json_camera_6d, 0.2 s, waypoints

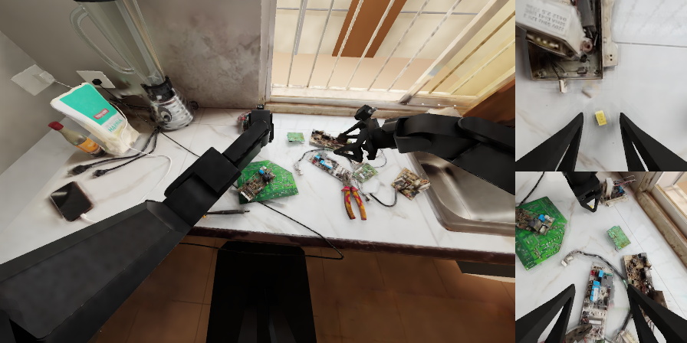R 269 -90 465, -56 -1 83, 49 -81 32, 68. L 10 -134 628, 1 18 98, 100 2 -1, 46. Base. Camera 492, 0 -50 -87
{"right": {"position": [0.269, -0.090, 0.465], "rotation": [-0.665, -0.592, -0.456, 0.495, -0.806, 0.325], "gripper": 0.068}, "left": {"position": [0.010, -0.134, 0.628], "rotation": [0.021, -0.984, 0.177, 1.000, 0.019, -0.012], "gripper": 0.046}, "base": [0.000, 0.000, 0.000]}

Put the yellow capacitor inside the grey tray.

{"right": {"position": [0.269, -0.089, 0.465], "rotation": [-0.665, -0.593, -0.453, 0.496, -0.805, 0.325], "gripper": 0.068}, "left": {"position": [0.010, -0.134, 0.629], "rotation": [0.013, -0.985, 0.174, 1.000, 0.012, -0.009], "gripper": 0.002}, "base": [0.000, 0.000, -0.001]}
